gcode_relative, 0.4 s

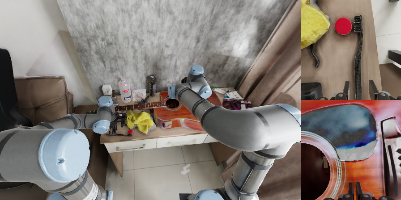R 618 -316 147, 9 1 -100, 3 -100 -1, 7. L 434 179 51, 0 0 -100, -100 1 0, 33. Camera -86 -65 930, 68 0 -73, 1 -100 0

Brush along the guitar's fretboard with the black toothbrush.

T1 G91 G1 X0.6 Y0.1 Z-1.7 A0.0 B0.0 C0.0 S0.2
T2 G91 G1 X0.2 Y-2.9 Z-8.6 A0.0 B0.0 C0.0 S33.4
